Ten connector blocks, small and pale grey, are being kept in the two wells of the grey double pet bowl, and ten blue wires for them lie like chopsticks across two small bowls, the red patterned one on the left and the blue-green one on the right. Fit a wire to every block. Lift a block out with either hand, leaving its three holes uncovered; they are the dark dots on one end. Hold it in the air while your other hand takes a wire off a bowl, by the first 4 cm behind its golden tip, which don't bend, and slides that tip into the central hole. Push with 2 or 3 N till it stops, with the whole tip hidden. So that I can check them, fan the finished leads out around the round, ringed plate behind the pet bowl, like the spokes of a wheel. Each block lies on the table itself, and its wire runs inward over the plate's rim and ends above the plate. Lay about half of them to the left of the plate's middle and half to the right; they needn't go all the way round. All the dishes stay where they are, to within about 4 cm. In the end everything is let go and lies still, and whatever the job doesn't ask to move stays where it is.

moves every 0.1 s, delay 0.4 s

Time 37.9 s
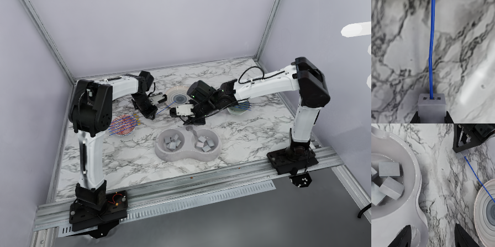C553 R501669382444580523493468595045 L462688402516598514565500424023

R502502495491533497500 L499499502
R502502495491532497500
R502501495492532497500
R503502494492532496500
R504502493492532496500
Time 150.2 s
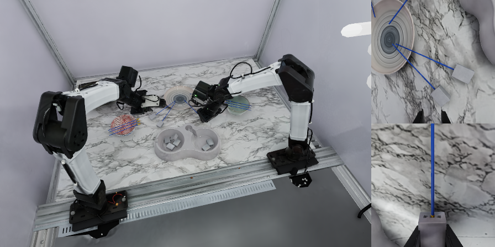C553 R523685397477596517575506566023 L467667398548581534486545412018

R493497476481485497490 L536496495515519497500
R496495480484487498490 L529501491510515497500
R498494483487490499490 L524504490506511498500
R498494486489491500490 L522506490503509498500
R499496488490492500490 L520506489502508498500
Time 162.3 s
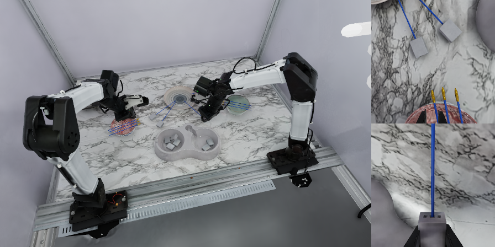C553 R527686394480597513574506567023 L444671389536589526531515406012

R493501507504502501490 L492508496494494501500
R495505505503501500490 L492510496494494500500
R495507504 L492510496494494500500
R495509504502500499490 L492509496494494500500
R496509504 L494507496495496501500
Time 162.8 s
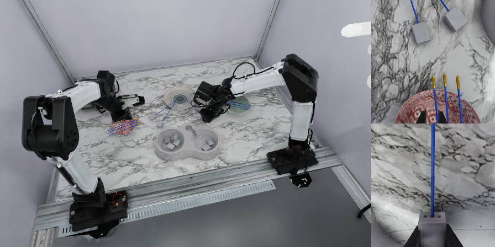C553 R528688396480596521577502564023 L441672388534591524538510408012

R496507504 L496504496496497501500
R496505504 L497502497498497501500
R495503504 L497501498498498501500
R495503504 L498501498
R495503504 L498501498
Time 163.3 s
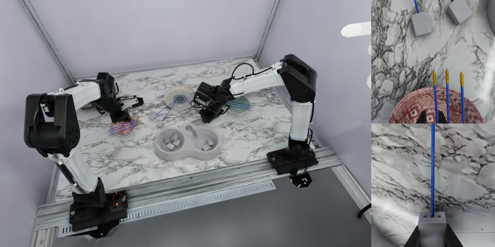C553 R528689396481596521577502564023 L440674388533592521541506409012

R495502504 L498500498
R495500503
R496499503
R497499502
R497499502
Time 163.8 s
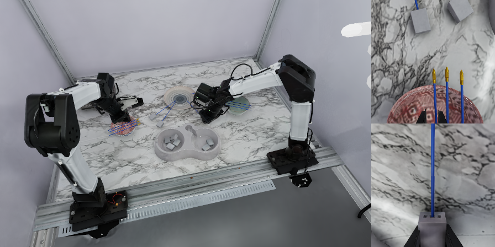C553 R528690397481596522577501564023 L439674387532593521543505410012

R498499501
hold
hold
hold
R500499500500500500522
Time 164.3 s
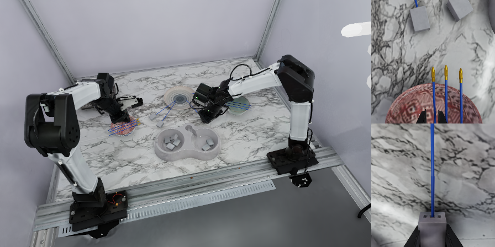C553 R527690397481596523577500564023 L439674387532593520543505410012

R500499500500500500522
R500499500500500500519
hold
hold
hold
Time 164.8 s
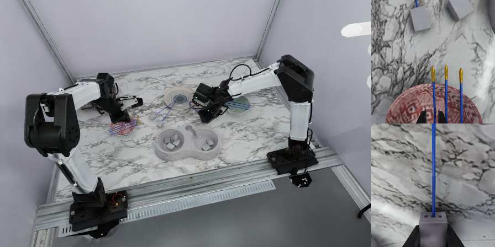C553 R527690397481595523577500564043 L439674387532593520543505410012

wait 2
R500484500502500503500
R500469500503500507500
R500459500505497509500
R501451499505494510500
R503460491504487505500
R507476483503480499500
R508491474501474495500
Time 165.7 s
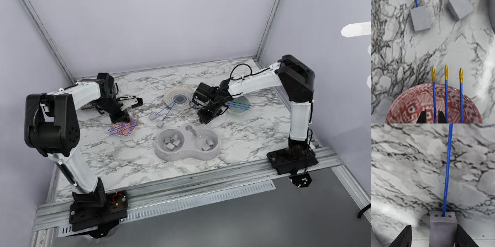C553 R526686398478594524577502564044 L439674387532593520543505410012

R507496469500471494500
R507496467500470495500
R508497467500470495500
R508499467500469495500
R508501467500469495500
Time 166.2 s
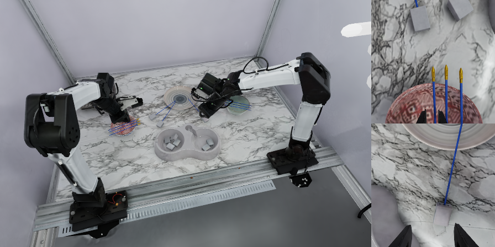C553 R524675395469592525564500577044 L439674387532593520543505410012

R508502467500469495500
R509501466500469495500
R509500467500469495500
R509500467500470495500
R510500467500470495500
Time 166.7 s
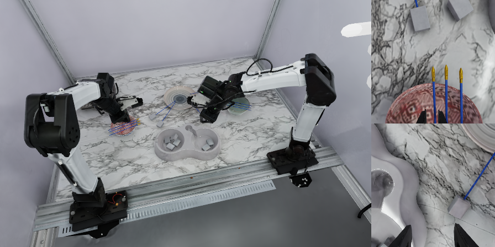C553 R524675387467593518535495593044 L439674387532593520543505410012

R510500467500470495500
R509500467499469496500
R509499468499469496500
R508498468499470496500
R508498468499470496500
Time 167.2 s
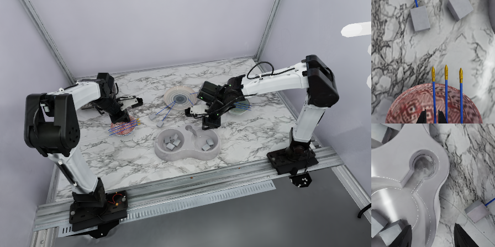C553 R524675378469594510502490600044 L439674387532593520543505410012

R506497475499477497500
R505497477498479498500
R503496480498481498500
R503497479498481498500
R503497482497485499500
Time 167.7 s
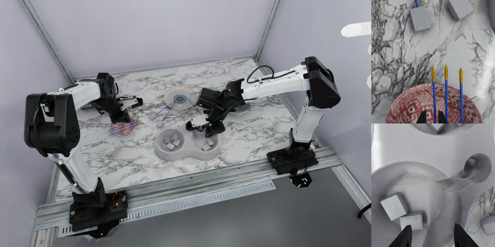C553 R526676369473596502470489595044 L439674387532593520543505410012

R504500484497486498500
R505502485497487498500
R504503484497487497500
R503504482497486497500
R503504483497487497500
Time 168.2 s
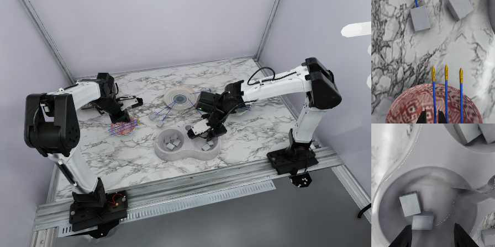C553 R525675365474596499454488588044 L439674387532593520543505410012

R504504486496490498500
R505503489496493498500
R504502491496495498500
R505502492496496498500
R505502492495497498500
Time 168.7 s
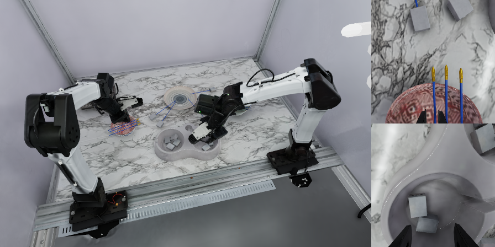C553 R525676362475597498443487581044 L439674387532593520543505410012

R504502492495497498500
R504502493496498498500
R503502495497499499500
R502501497
R501500499
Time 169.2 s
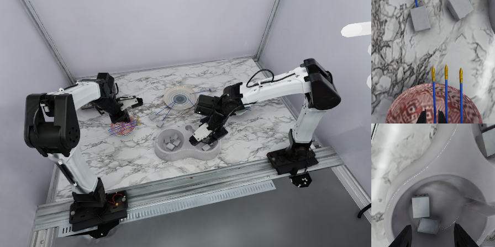C553 R526676361476597496441489580044 L439674387532593520543505410012

hold
hold
hold
R501510501500500497491 L501504500499499499500
R502519501500500494491 L501508500498499499500
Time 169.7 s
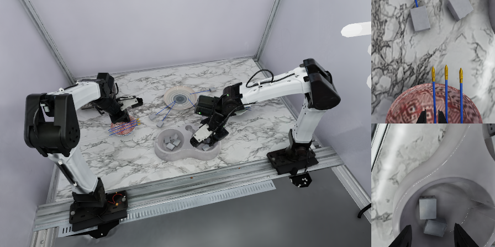C553 R526676360477597493440492579044 L439674387532593520543505410012

R502527501499500491494 L502511500496498499500
R501530501499500491500 L502514500495498499500
R499519501500500494500 L502510501497498499500
R496506502 L502504501
R496499502 L502500502
R496498502 L502499502
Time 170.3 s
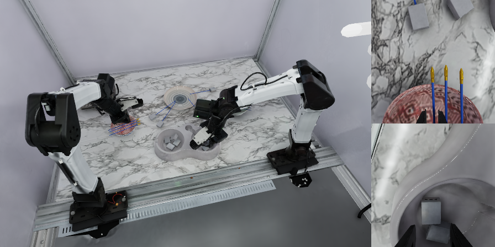C553 R527683360485598491439498579035 L439677387531593517544502410012

R497498502 L502499502
R497498502 L502499502
R497499502 L502499502
R498500501 L502499501
R500504501
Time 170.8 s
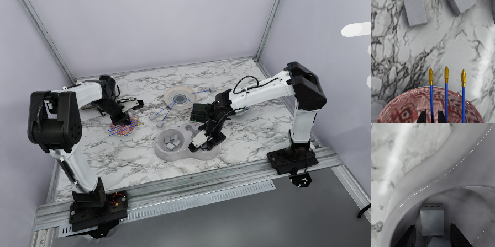C553 R527685360487599491439499579035 L439678387531594516544500410012

R501508501500500498500
R501510501500500497500
R501512501500500497500
R500508501
R499503501
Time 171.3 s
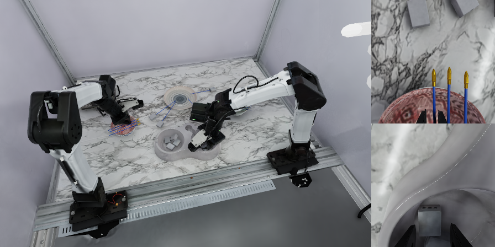C553 R526685360486599491439499579035 L439678387532593517545501411012

hold
hold
hold
hold
R500502501500500500474 L500500499500500500488
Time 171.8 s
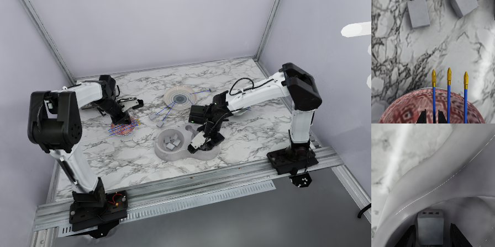C553 R527688360489599491439501579035 L439678387532593517545501411012

R500502501500500499474 L500500500500500500488
R500501500500500499483 L500500499500500500495
R500500500500500500487
R500500500500500500487
R500500500501500500487
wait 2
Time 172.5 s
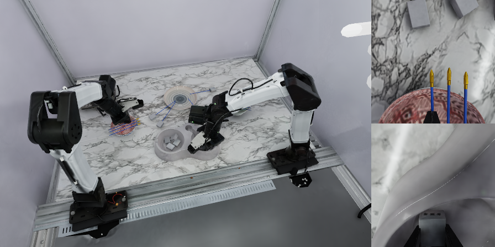C553 R527688360490599491439501579023 L439678387532593517545501411001

R500490501501500503490
R499480501501500506490
R499466501502500510490
R499452502502500515490
R499450504501505514490
R501456506499509511490
R501474510494515504490
R499485515491521499490
R494487519488524499490 L501489501505504501500
R490488518487526499490 L503479502510507501500
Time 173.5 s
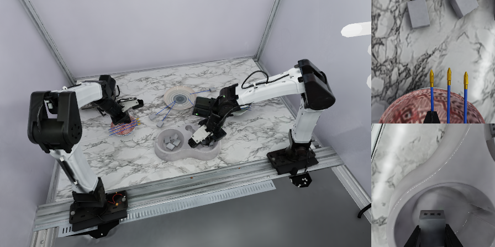C553 R524675360475597493440490579023 L439678387532593517545501411001

R491494515485526497490 L510476507515513502500
R493496514485526497490 L515478511518518502500
R492496514485526497490 L521488515518521503500
R492495514485526498490 L523496517518523503500
R491494514485526498490 L523499518519523503500
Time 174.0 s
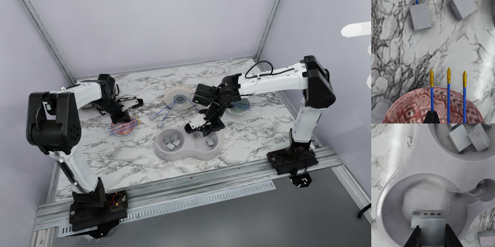C553 R522671368474596492462498592023 L439674388532592522543507410001

R491494514484526498490 L523498521520523503500
R491494514484526498490 L524497522521523503500
R491494515484527498490 L525497523521523503500
R491494515484527498490 L525498523521523503500
R491494514484527498490 L525500523521523503500
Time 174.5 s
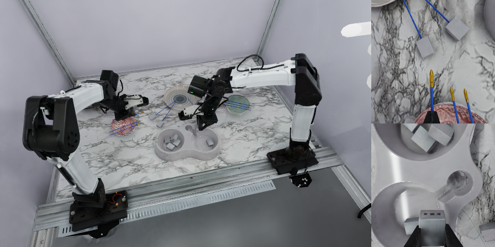C553 R518670375474596487490511599023 L447671393537587532520527406001

R490494514484526498490 L525502523521523503500
R490494514485526498490 L525505523520523504500
R489494513485526498490 L531507526518522503500
R488494513484527498490 L536507530516521503500
R491494507487520498490 L529505525512516502500
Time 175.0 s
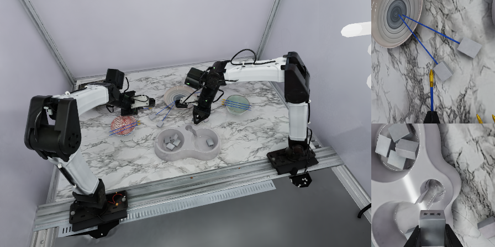C553 R514670382471594482520524595023 L455668400545578543496550413001

R490495506490515500490 L534498521510514501500
R488495505492511501490 L539492516509512500500
R486495506493509502490 L544492513508512500500
R489495505495507502490 L546496503505512500500
R495496503495505501490 L538501497503511500500
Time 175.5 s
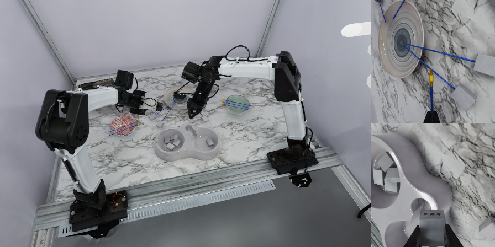C553 R510669388468592479543534584023 L465671405553574543477560424001

R499496500496504500490 L530501494502509500500
R499495500496503501490 L526501496502507500500
R499496500497503501490 L522501497502506500500
R500496499497502501490 L519501498502505500500
R500497500497502501490 L515501500502505500500
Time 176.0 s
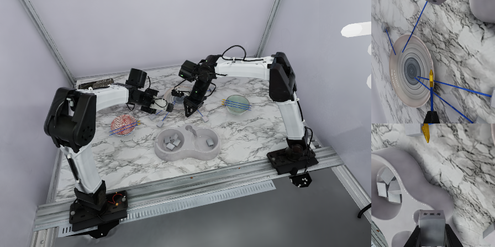C553 R506669389467592479548536580023 L479669404559571538467564430001

R500497499 L513501501502504500500
R499497500 L513501501502504500500
R499498499 L513501500502504500500
R499498499 L513501500502504500500
L512501501502503500500
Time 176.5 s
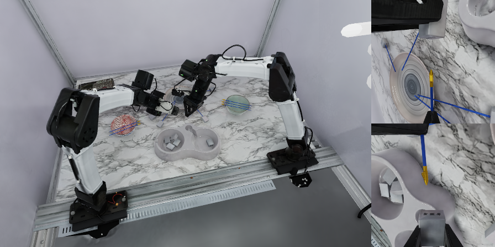C553 R506668389466591477550538578023 L485669401561571535464564432001

L509501503502503500500
L507501504502502500500
L505501505
L505501505
L505501505
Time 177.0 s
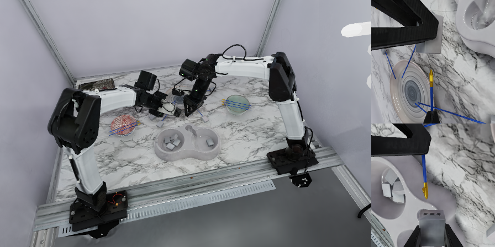C553 R506668389465591476550539577023 L488669399562571533462564433001

L505501505
L505501505
L504501505
L502500505
L501499504
L500498502
hold
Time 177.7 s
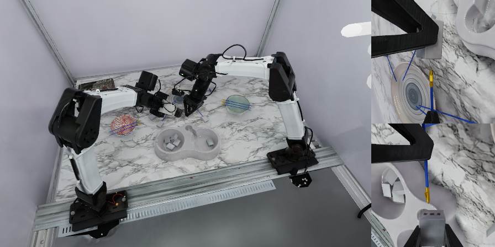C553 R506668389465591476550539577023 L489670399562571533461564434001

hold
hold
L502499498
L504498497500501500499
L505498496
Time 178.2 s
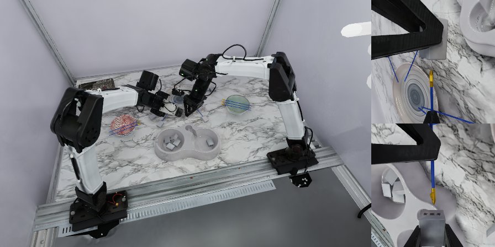C553 R506668389465591476550539577023 L490669400563571533461565435001

L504498497
L502498498
L500498499
L500498500
L500498500
L500498500
L500498500
hold
L502498498
L504499496500501500499
L504499496
L502499497
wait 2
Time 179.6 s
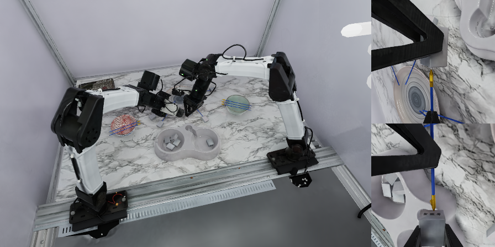C553 R506668389465591476550539577023 L491669399563570532460565436001

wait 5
L502500497500501500499
L505500496
L507500495500502500499
L509500493
L510500493500503500499
L510500493
L510500493500503500499
L509499494
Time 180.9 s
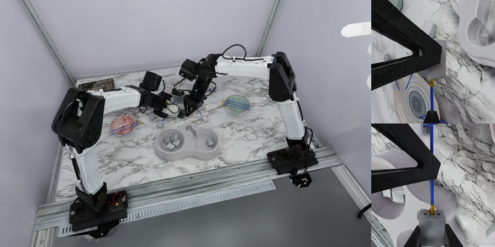C553 R506668389465591476550539577023 L493669398564570531459565437001

L506500496
L503499498
L503499498
L503499498
L503499498
